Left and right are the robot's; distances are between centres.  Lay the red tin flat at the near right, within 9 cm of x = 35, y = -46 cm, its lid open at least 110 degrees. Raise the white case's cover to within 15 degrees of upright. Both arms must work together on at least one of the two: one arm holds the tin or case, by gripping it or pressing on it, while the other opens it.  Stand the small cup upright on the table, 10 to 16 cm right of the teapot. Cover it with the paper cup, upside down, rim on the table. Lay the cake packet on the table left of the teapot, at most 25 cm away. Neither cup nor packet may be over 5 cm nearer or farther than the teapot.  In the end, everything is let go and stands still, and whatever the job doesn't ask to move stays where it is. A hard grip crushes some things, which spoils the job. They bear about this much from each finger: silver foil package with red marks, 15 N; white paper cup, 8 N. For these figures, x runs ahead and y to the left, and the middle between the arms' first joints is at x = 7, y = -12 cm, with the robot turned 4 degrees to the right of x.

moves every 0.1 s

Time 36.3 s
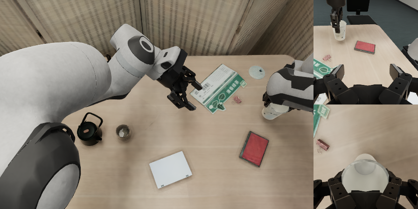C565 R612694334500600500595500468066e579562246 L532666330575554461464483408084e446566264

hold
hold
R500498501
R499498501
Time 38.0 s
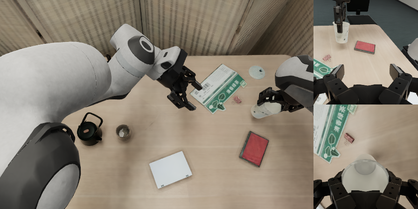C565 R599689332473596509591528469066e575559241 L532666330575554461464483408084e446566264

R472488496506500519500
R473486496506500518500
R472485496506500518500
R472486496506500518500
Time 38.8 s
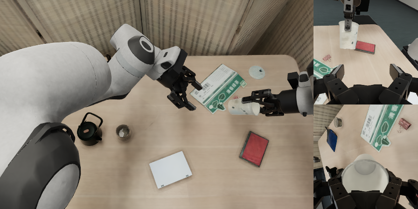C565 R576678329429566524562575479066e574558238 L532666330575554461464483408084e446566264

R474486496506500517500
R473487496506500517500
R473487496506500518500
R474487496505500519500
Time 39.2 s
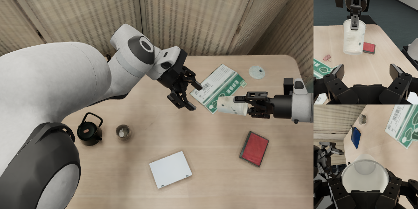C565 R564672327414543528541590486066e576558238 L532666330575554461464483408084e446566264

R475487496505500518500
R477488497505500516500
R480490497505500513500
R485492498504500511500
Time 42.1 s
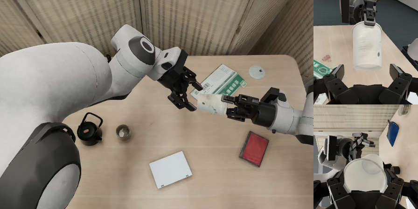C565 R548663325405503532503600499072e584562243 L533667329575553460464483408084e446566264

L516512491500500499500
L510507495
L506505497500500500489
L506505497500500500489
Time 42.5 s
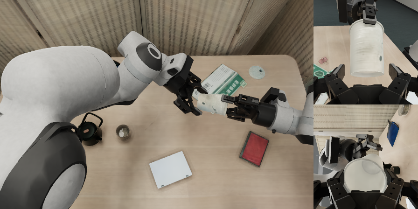C565 R548663325405503532503600499072e584562243 L538670327575552460463483409078e448567265

L508506496500500500492
L507505497
L505504498
L504503498
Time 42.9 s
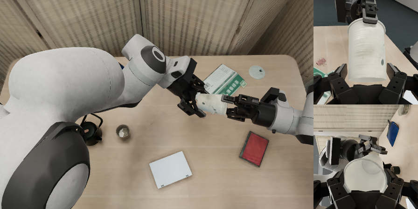C565 R548663325405503532503600499072e584562243 L540671326575552460463483409074e449568266

L504505498501500500493
L505504498501500500493
L504503498500500500480
L502501499500500501485
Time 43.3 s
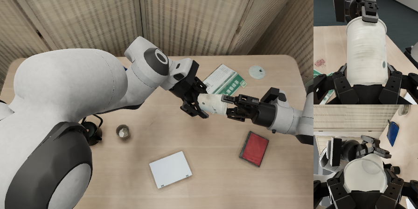C565 R548663325405503532503600499072e584562243 L542673325575552460463483409059e450568266

L499500501500499501488
hold
hold
hold
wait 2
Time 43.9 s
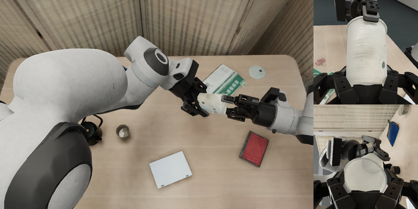C565 R548663325405503532503600499072e584562243 L542673325575553460463483409051e450568266

hold
hold
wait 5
R500501500500500499513
R500501500500500499513
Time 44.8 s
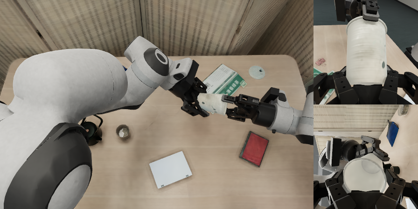C565 R548663325405503532503600499080e584562243 L542673325575553460464483408051e450568266

R500500500500500500509
hold
hold
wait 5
R514499496
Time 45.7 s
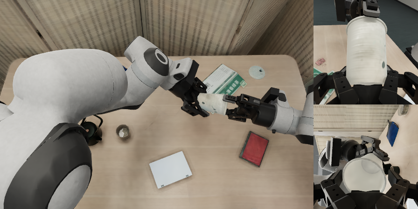C565 R548663325405503532503600499085e584562242 L542673325575553460464483408051e450568266

R528499491
R539498488
R523499492
R511504496493503498500
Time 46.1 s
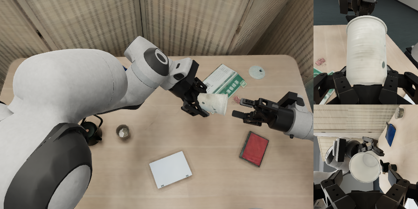C565 R560663321406504533503600497085e586562240 L541673325575553460464483408051e450568265

R508508497487507495500
R514509495485511492500 L487503499504501507500
R514508494485511493500 L474505498507502514500
R511510495485511494500 L466503496509502519500
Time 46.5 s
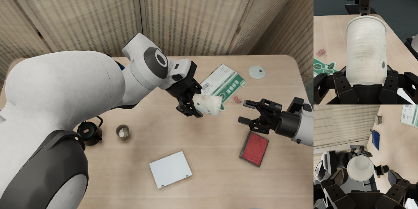C565 R565666319412520543510596475085e577558235 L535674325567564463464485408051e449566262

R511509495485510494500 L467502495508502519500
R512509495485510493500 L468506496508502519500
R511509495484511493500 L467506496508502519500
R511509496484511494500 L467504497509501518500
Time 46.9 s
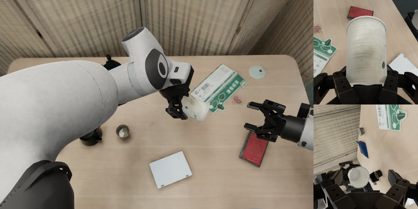C565 R570670317422538549512587451085e566555230 L521676324546584471465487407051e448561253

R511510495485510494500 L467503496509501518500
R512510496485510493500 L467505496508501519500
R512510494484510493500 L467505497508502519500
R511509493484510493500 L468504499509502519500
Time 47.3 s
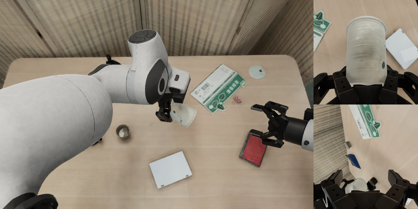C565 R576674315434556550510572431085e556554226 L508678323522596481466489407051e446558245

R512509494485510494500 L467503498509501518500
R512511495484510494500 L467503497509501518500
R512511494484510493500 L467503497509502518500
R512509494484510493500 L467503498509502519500
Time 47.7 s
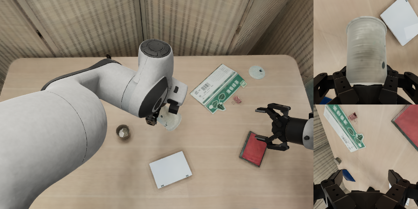C565 R581678312447572544503554416085e550554224 L494680322497600493465492407051e444556240

R512509494484510493500 L467503499509501519500
R513510494484510493500 L467503499510501518500
R513510495484510493500 L468503498510502518500
R513509494485510494500 L468502497509502518500
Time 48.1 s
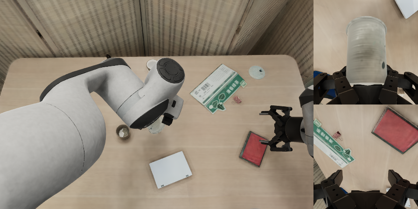C565 R585681310458584535494536407085e547555224 L482682322474596505464495407051e444555237

R513508494484510494500 L468502498509501518500
R514509494484510493500 L468501500510502518500
R514509495484510493500 L467502499510502518500
R514510495484510494500 L468502498509502518500
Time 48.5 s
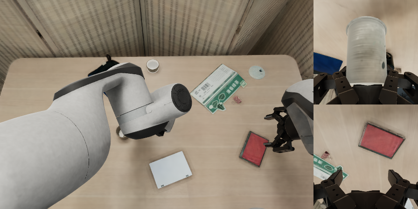C565 R591685307471594518480512403085e547555226 L467683321448583519463498407051e444555237

R514509494484510494500 L468502499509502518500
R513508496486509494500 L472502500509502516500
R510507497488508494500 L477503500508501514500
R509506497490506496500 L482501500506501511500
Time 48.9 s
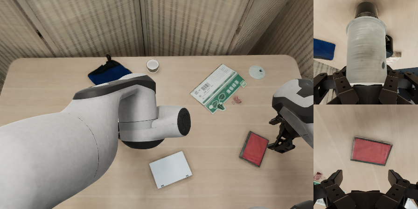C565 R596688305480598502468495406085e550555230 L455684320431567528461499408051e446556239

R506503499495503498500 L491500501504501506500
R507504499493504497500 L498499501
R507505497490506496500 L501498502
R507506498490506496500 L501498502
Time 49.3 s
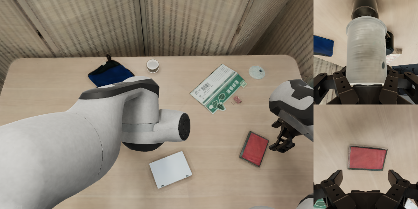C565 R598690303484598493461487409085e554555232 L454685320429564530461500408051e446556240

R506503500495503498500
R505502498495503498500
R503503499494504498500
R506504500493504497500
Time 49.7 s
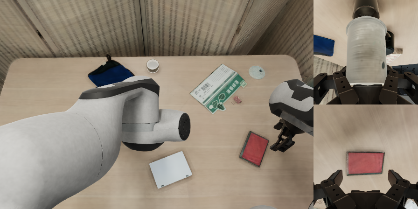C565 R600691302486598484455480413085e559555234 L454684321430564531461500408051e446556240

R508504499493504497500
R505503499494503498500
hold
hold
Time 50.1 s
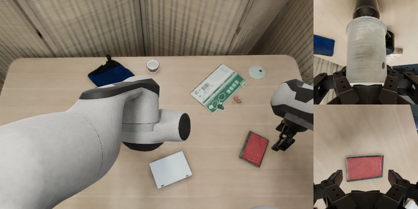C565 R602692302487597479451475416085e565556235 L454684321430564531460501408051e446556240

hold
hold
hold
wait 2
L499511501
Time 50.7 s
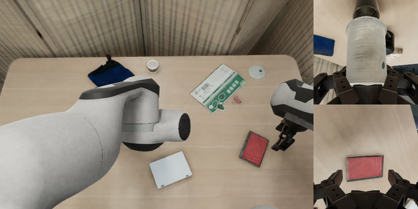C565 R602692302488597479451475416085e565556235 L454684321430564531460501408051e447557241

L498521502
L498528502
L499525502
L501519503
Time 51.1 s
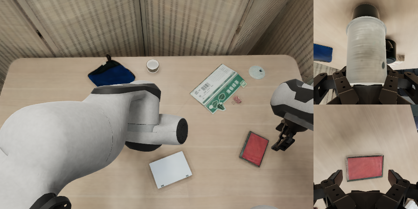C565 R602692302488597479451475416085e565556235 L454694321430564531460501408051e449559248

L501519501
L500519502
L500518502
L500514502
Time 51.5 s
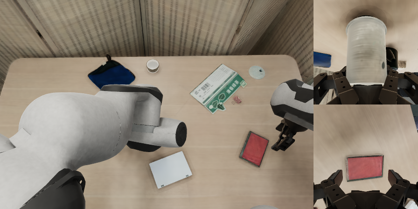C565 R602692302488597479451475416085e565556235 L454701321430564531460501408051e451562254

L501512501
L501507501
L500505502
L500502502
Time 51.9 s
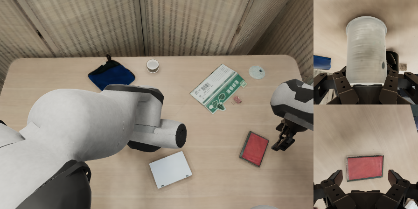C565 R602692302488597479451475416085e565556235 L454703321430564531460501408051e452563256

L500503501
L500502501499500500533
L500502501499500500533
L500501501499500500530
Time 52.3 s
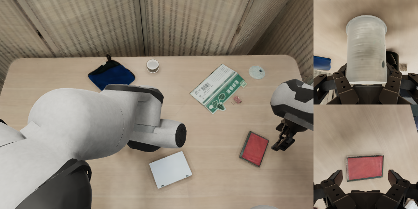C565 R602692302488597479451475416085e565556235 L454704321430564531460500408063e452563257

L500501501500499500522
L500501500500499500514
L500501500500500500506
hold
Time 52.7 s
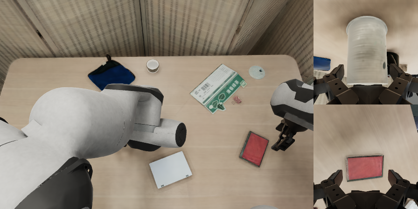C565 R602692302488597479451475416085e565556235 L454704321430564530461500408085e452563256

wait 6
L507480497
L514462494
L512467494
L503490496
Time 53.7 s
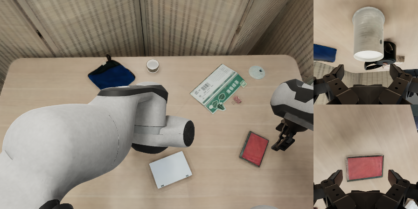C565 R602692302488597479451475416085e565556235 L458693319430564532460501408085e450559247

L496509498
L499505502
L502497502
hold
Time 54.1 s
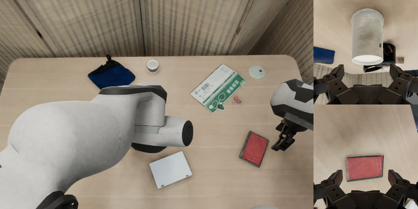C565 R602692302488597479451475416085e565556235 L457694320430564531460501408085e450560249

hold
hold
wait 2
R500501500 L512492499498500497500
R500503499 L524483497496500494500
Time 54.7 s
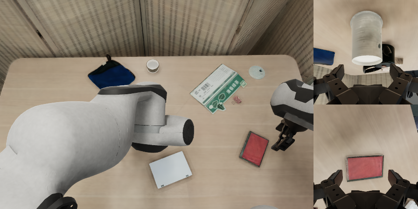C565 R602693302488597479451475416085e566556235 L460693319432567529460500408085e450559248

R500503499 L522483497497500494500
L522495496496500492500
L527508496494501489500
L529507498494501489500
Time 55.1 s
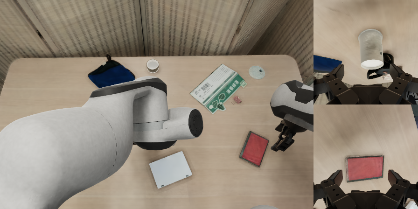C565 R602693302487597479451475416085e566556235 L471691318442577525459499409085e449558243

L529502499495500490500
L532505497494500488500
L529504498494501488500
L527505498494501489460
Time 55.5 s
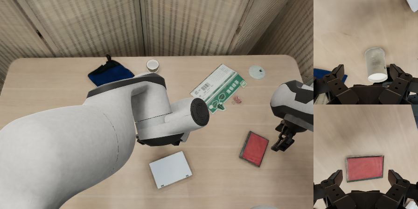C565 R602693302488597479451475416085e566556235 L484692316455587519458498409083e449558244

L532506497494501488460
L530505498495500489460
L529505498494500489460
L532505498493501487460
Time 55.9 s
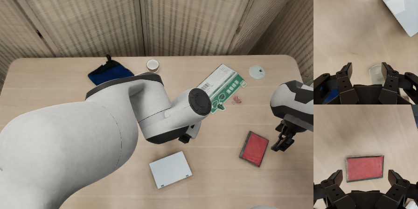C565 R602693302488597479451475416085e566556235 L494693315468594513457498410055e450558245

L530504498494501489460
L529504497494501490460
L533505497494501488462
L529505499494500488471
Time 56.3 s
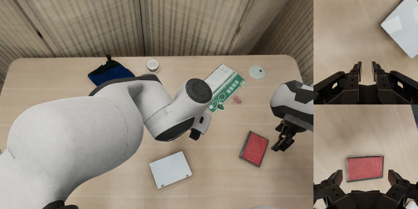C565 R602693302488597479451475416085e566556235 L508695314485599504456497410020e451560248

L528505498494500489479
L533504498494501488488
L531504498494501489500
L529505498494501489500
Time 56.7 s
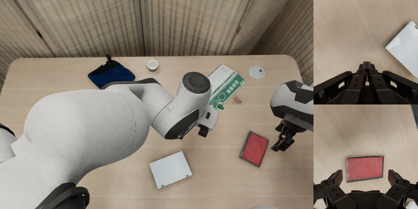C565 R602693302488597479451475416085e566556235 L522696313503600495454497411001e453562253

L531504499494501487500
L530504498494500488500
L530505497494500489499
L533504498494501487499
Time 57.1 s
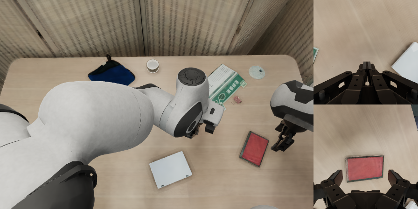C565 R602693302488597479451475416085e566556235 L534698312519597486453497412001e454565259

L531503498494501488499
L529505498494501489499
L532504499494501488499
L531503498495500488499
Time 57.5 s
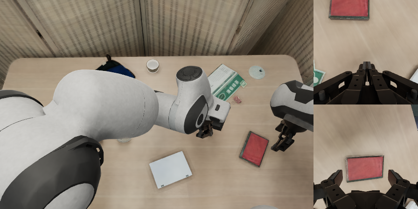C565 R602693302488597479451475416085e566556235 L548699310535591478451497413001e454571268

L530504498494500488499
L531503498494501487499
L531503498494501488499
L530505499495500489499
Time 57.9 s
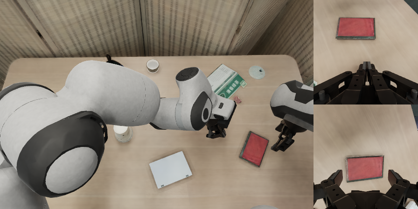C565 R602693302488597479451475416085e566556235 L559701309549582470450498413001e454579277

L529502498495501489499
L530501498495501489499
L516503501497500494499
L512502501497500495499
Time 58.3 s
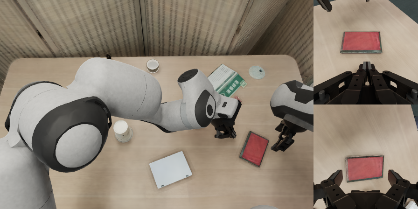C565 R602693302488597479451475416085e566556235 L568702309558574465449499414001e453586284

L513500499497500495499
L515501499497500494499
L511503500498500495499
L509500500498500496499
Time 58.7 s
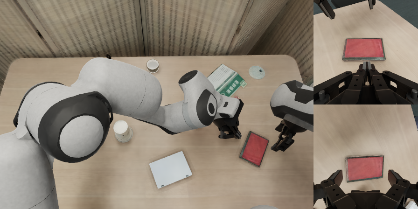C565 R602693302488597479451475416085e566556235 L573702308562568462449499414001e453591288

L508500500498500497499
L508501500499500497499
L508501499499500497499
L508501499499500497499
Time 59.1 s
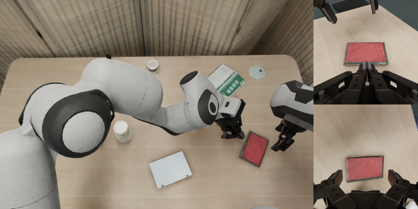C565 R602693302488597479451475416085e566556235 L577702308565565461449500414001e453594290

L505501500
L502501501
hold
hold
hold
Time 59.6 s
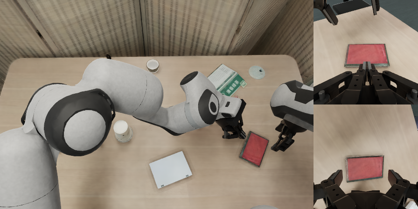C565 R602693302488597479451475416085e567556235 L578702308566564460449500414001e453595291

R502510496499500496460 L501505499
R504521491497500493460 L503510498
R504528488495500492460 L505514498
R504528490496500493460 L506514498
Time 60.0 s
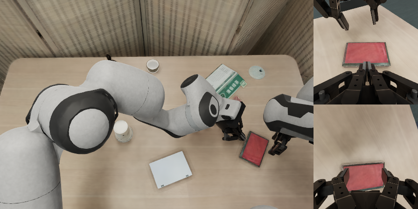C565 R603701298496596474449475418056e573557236 L579706307566564460449500414001e454598292

R507524492496500492460 L505512499
R505525491496500491460 L504512499
R505526491495500491460 L504512499
R506526490496500492469 L505513499
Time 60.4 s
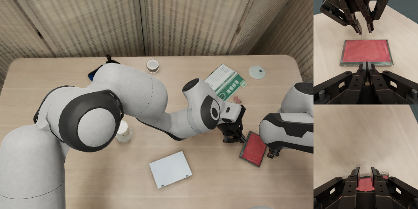C565 R605711293507594467446476419017e584561239 L580710306566564460449500414001e456601293

R503517496498500496479 L505511499
R500508502500500498488 L505509499
R498501506 L505505498
R496501504 L505504498
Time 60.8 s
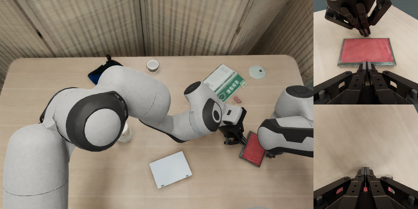C565 R604715293510594467446477419001e588563242 L582713305566564460449500414001e458604293

R495501503 L504503499
R496500503 L502503500
R497500503 L501503500
R496500503 L501503500
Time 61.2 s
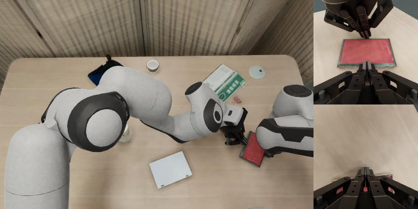C565 R603715294510594467446477419001e587563242 L583713305566564460449500414001e459604293

R496500503 L501503500
R496500503 L501503500
R497500503 L501503500
R497499503 L501503499
R497497502 L501503499
R497496502 L501503498
